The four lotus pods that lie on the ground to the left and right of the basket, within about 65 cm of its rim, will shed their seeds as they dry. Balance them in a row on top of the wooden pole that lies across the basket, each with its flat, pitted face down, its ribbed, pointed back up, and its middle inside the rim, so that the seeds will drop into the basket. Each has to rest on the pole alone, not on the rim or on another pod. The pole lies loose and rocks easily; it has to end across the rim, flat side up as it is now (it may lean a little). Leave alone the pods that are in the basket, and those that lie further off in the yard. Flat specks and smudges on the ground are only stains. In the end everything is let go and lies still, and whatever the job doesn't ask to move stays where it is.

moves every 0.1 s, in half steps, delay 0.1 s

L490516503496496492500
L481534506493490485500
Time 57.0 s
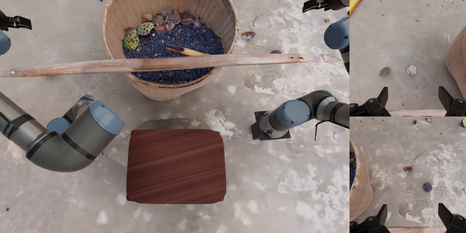C573 R641675417495588548600501508088 L350673395494587548600503508087

L459570513485478470500
L443600518477470457500
L423638526470458442500
L407664530464450430500
L396684532463442422500
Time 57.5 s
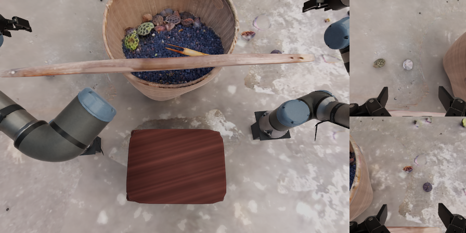C573 R641675417495588548600501508088 L342686398506592539596484523087

L391694532461436418500
L388700533463434417500
L386704532463432417500
L386704532467430420500
L386704532467430422500
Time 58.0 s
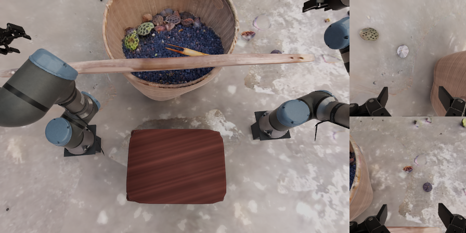C573 R641675417495588548600501508088 L327713402532590528573457554087

L383704532470428425500
L383704532472428429500
L385706533476428431500
L385706533478428435500
L387708535483430441500
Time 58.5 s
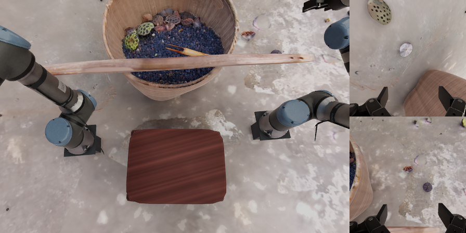C573 R641675417495588548600501508088 L310743408555578531528448581087

L388710533486432448500
L394712535490436466500
L398716535496440482500
L414702537499450504500
L433690536502460521500
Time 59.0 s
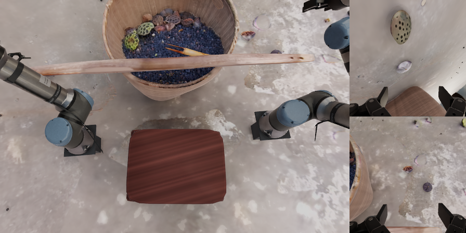C573 R641675417495588548600501508088 L293775413558567547487452586087

L452660532502472528500
L468634531502480531500
L483602527503488527500
L494580525502492521500
L500552517501496513500
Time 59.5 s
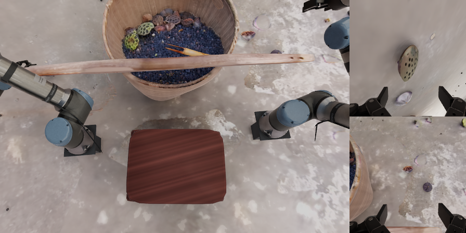C573 R641675417495588548600501508088 L286798418541573555480448583087

L502532511500498507500
L503518507
L502510504
L502506501
hold
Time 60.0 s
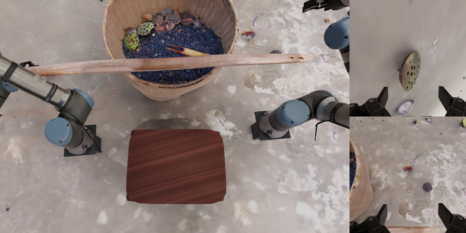C573 R641675417495588548600501508088 L285803420537574555481447583087

hold
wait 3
L503516510500504500500
L506532519498506499500
L511556533498508499500
L517572542498510499500
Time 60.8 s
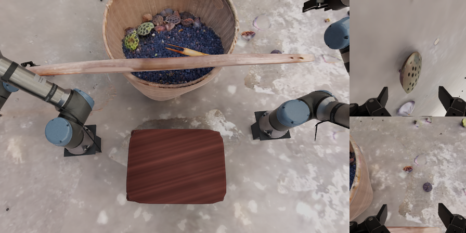C573 R641675417495588548600501508088 L286805420538575555482448583087

L518572540500508500488
L519566536500506500488
L513548527500502500460
L509530519500500500460
L505516511500500500460
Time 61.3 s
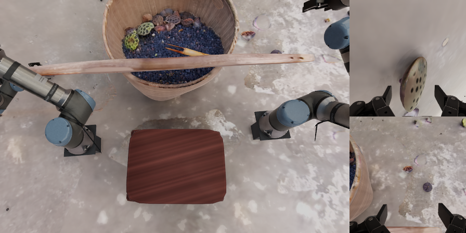C573 R641675417495588548600501508088 L289815426540575553485448584075

L501508506500500500460
L499504504500500500460
L499502502500500500460
L499500502500500500460
L499500502500500500460
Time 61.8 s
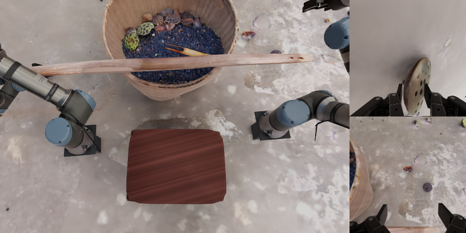C573 R641675417495588548600501508088 L289817427540575553485449584040

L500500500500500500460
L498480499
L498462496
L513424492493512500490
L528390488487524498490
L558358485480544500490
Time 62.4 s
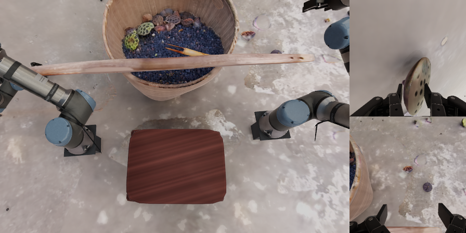C573 R641675417495588548600501508088 L290812426542575551486450585040

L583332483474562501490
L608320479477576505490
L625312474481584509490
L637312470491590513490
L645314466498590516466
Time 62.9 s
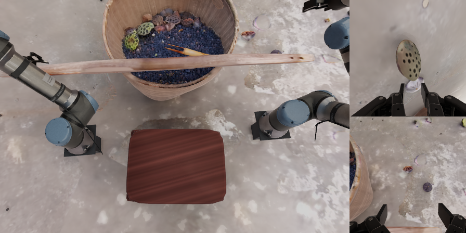C573 R641675417495588548600501508088 L302789424553580528514459590025

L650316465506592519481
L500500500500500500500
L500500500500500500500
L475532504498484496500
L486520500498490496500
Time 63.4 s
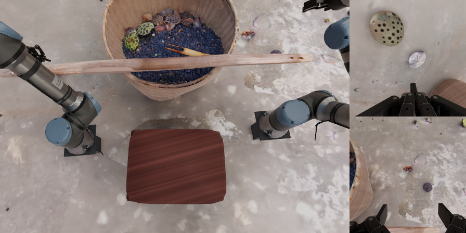C573 R641675417495588548600501508088 L314775422554583514539461584000

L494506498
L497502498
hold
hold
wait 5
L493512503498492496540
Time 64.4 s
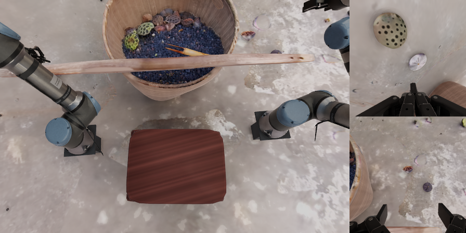C573 R641675417495588548600501508088 L313776422555582514537461584000

L488524503497486490540
L474552509494468481540
L463574510491454471540
L449602513493434465540
L437622512496418460540
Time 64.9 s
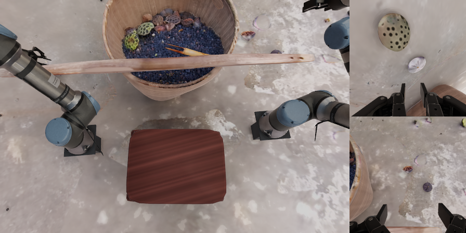C573 R641675417495588548600501508088 L310781423558579519524461589035

L436622503504412473540
L437616495514412488540
L446592486517424507534
L455570480519438521519
L468550480516452526508
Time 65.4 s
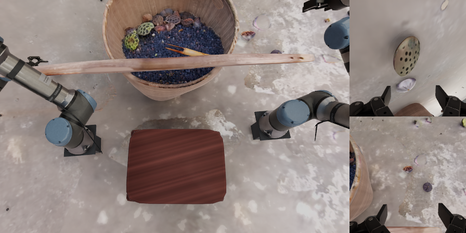C573 R641675417495588548600501508088 L300799423550572549478456587080

L477536481513464527507
L485528487511474523500
L491522491507482517500
L496516495503490512500
L500510497503494507500
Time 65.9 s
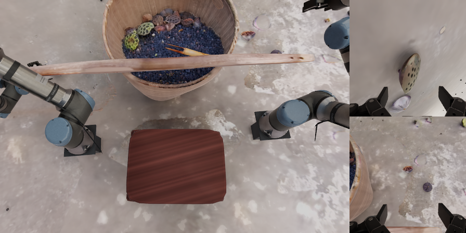C573 R641675417495588548600501508088 L297804421533574559471448581087

L501506498
hold
hold
hold
hold
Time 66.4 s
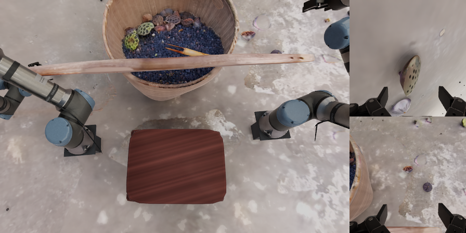C573 R641675417495588548600501508088 L297805420530574560471447580087

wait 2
L504510508498506499500
L507520515497514500500
L510530524496526499500
L514536532493536500500
L518548537493532500500
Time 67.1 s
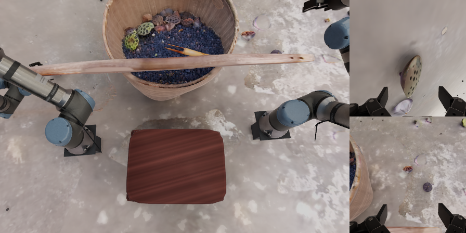C573 R641675417495588548600501508088 L298807422534574558474448581087

L522558538496526499500
L521556532497516500488
L519550528498510499488
L513536519500506500460
L508522513500504500460
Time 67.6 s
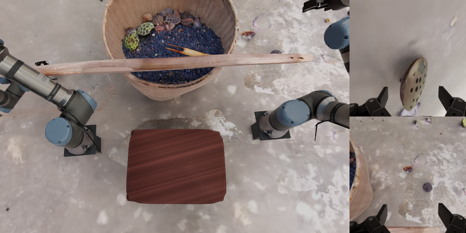C573 R641675417495588548600501508088 L301815427541575552484450585076

L504512508500502500460
L504506505500500500460
L502502504500500500460
L500500503500500500460
L500500503500500500460
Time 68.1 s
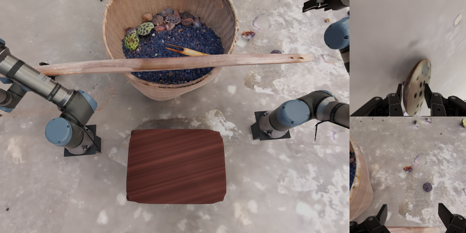C573 R641675417495588548600501508088 L301817428541575551485450585041

L500500503500500500460
L500500500500500500460
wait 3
L500480497
L498462496500500497490
L506430492498504486490
L514404488497506476490
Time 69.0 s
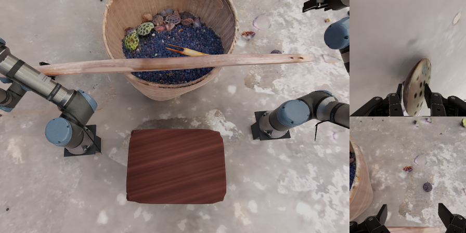C573 R641675417495588548600501508088 L302815428542575551484450585041

L532380486493516465490
L550362484489524457490
L574342482486538461490
L596326480486552465490
L616316475492564480490
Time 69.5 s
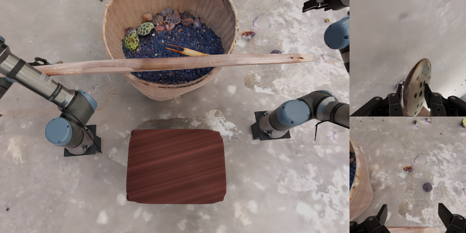C573 R641675417495588548600501508088 L307798426559569543485457589041

L629310472500572490490
L638308469510576503490
L643310465519578511490
L647314463529580518490
L648318461535580523490
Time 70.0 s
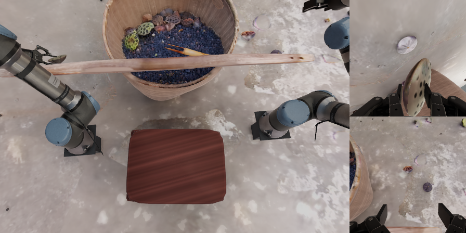C573 R641675417495588548600501508088 L326771422573566519516456589041

L651322461542582527490
L654324460547582531490
L655328459553584533490
L658330458559584535490
L659334456563586535490
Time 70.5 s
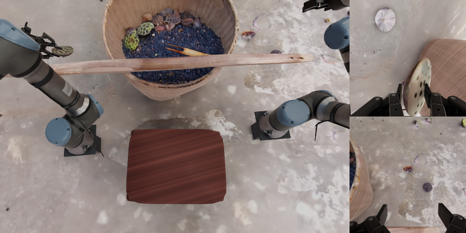C573 R641675417495588548600501508088 L349744417567574504556445561041

L659338456568588536490
L659346456569588537490
L659352456572588537490
L658362458573588535490
L657370460574590534490
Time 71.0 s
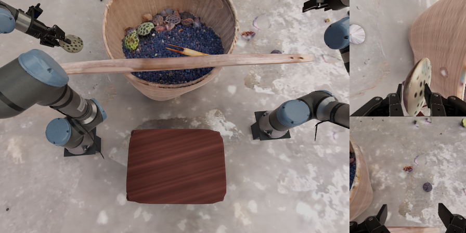C573 R641675417495588548600501508088 L372719411554584505584446509040

L656382461576590532490
L656390464575590529490
L659404466575592526490
L661414468576592525490
L664426467575594522490
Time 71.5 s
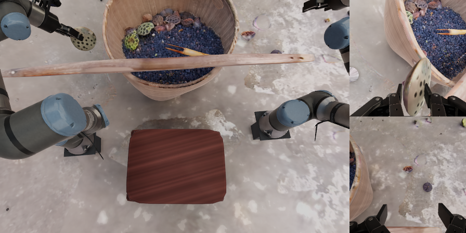C573 R641675417495588548600501508088 L398700405544588517579471446040

L665434468575594519490
L665442468574594516490
L668448468574596514490
L668454468575596512490
L668458465573596511490
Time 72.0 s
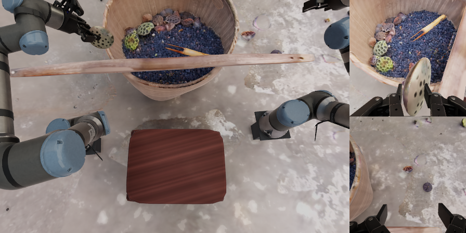C573 R641675417495588548600501508088 L423691401548583528543506410040

L668464465575594509490
L669466463576594508490
L667470462577594506490
L667474459578594504490
L665478458579592503490
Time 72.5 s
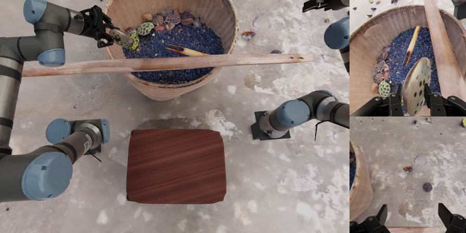C573 R641675417495588548600501508088 L446686397558574533500540409040

L666482457580590501490
L665486456582588499490
L664492453583588498490
L655500451581582497490
L645508452580576495490
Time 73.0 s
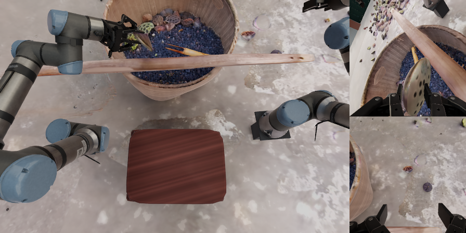C573 R641675417495588548600501508088 L473684390575559529461575447040

L626518455571566494490
L610528460563556494490
L582534468548542495490
L560538474537530497490
L537530482524518497490
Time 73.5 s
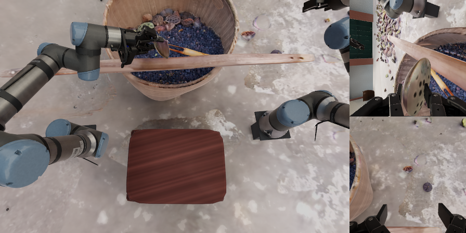C573 R641675417495588548600501508088 L489687385584549524453587486040

L523522489513510499490
L512512494507506500490
L505506496
L503504500
L501502498
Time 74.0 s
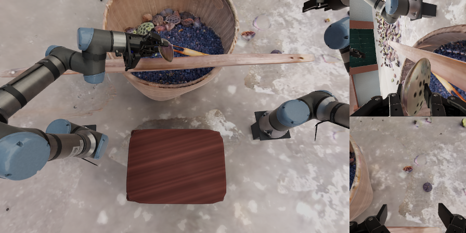C573 R641675417495588548600501508088 L493690384586547522453588495040

hold
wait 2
L500512497
L498524496498502499490
L497536493498504499490
L497546493
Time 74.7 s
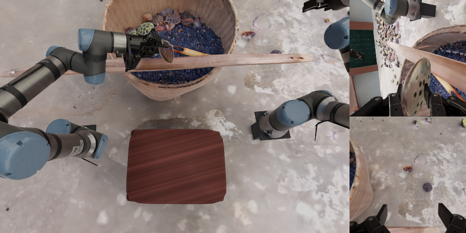C573 R641675417495588548600501508088 L493692383586547521453588496040

L496546495
L497544498
L497532500
L499522502
L499514502498500499540
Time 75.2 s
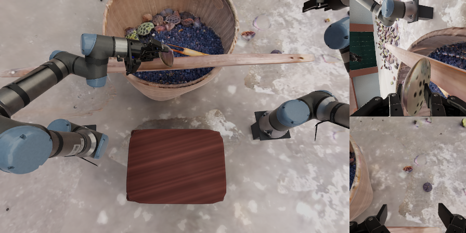C573 R641675417495588548600501508088 L493697382586547520453588496040

L499508502498500499540
L498504503498500499540
L496502502500500500540
L498500503500500500539
L499500502500500500524
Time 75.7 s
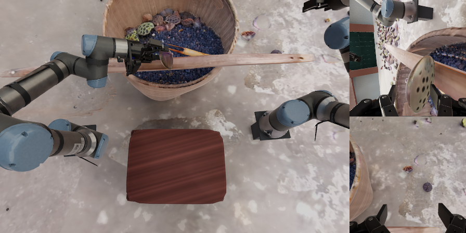C573 R641675417495588548600501508088 L492699382586546519453588496070

L499500502500500500509
L500500500500500500507
hold
hold
hold
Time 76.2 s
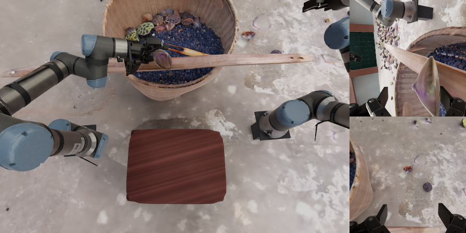C573 R641675417495588548600501508088 L492699382586547519453588496086

L487498498
L475498497
L456496496
L445496495
L436494493
L431494493
L431494493
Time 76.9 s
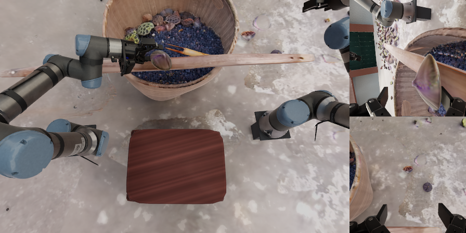C573 R641675417495588548600501508088 L485698382586547519453588496086

L433496494
L436496493
L437496495
L436490493
L431484493
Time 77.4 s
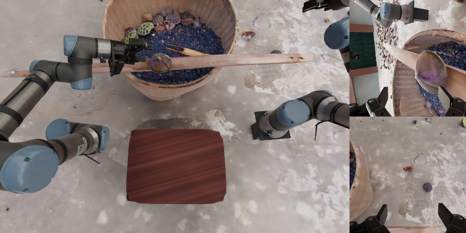C573 R641675417495588548600501508088 L476698381586547519453588496086

L410468505501494508500
L388452519504488518500
L357460545503474534500
L331476568501464547500
L313502583493456551500
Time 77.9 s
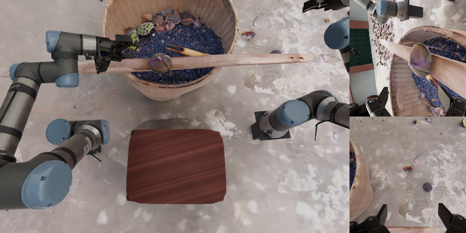C573 R641675417495588548600501508088 L461693383582552524448585494086

L302522592486450554500
L294544591477446550500
L293558590469444544500
L293574586462442536500
L295586580456440530500
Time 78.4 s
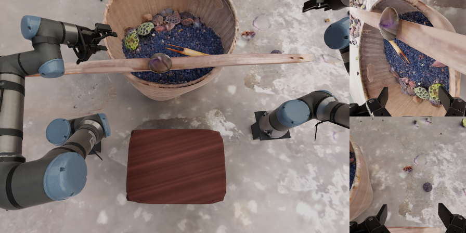C573 R641675417495588548600501508088 L432698397557574536431567472086

L302602574454442526500
L307612571453446525500
L318630569454458526500
L331642568456470530500
L347660570458488534500
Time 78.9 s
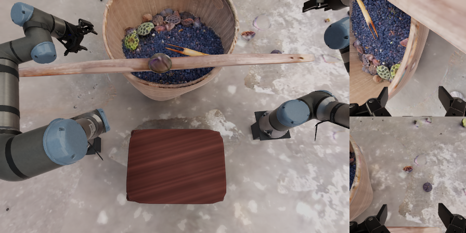C573 R641675417495588548600501508088 L400715409534590528436544437086

L361672570460504538500
L376684571464522543500
L390690571466536544500
L400696571469548547500
L407700571469556549500
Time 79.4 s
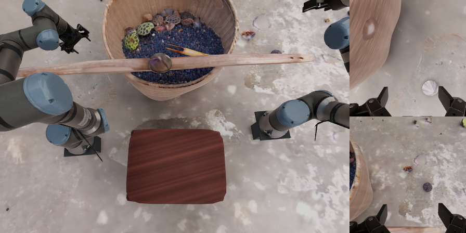C573 R641675417495588548600501508088 L380742420514599508425516436086

L413704570469560549500
L417706571471564551500
L421708569474566550500
L424708569475566549500
L429700562481562548500
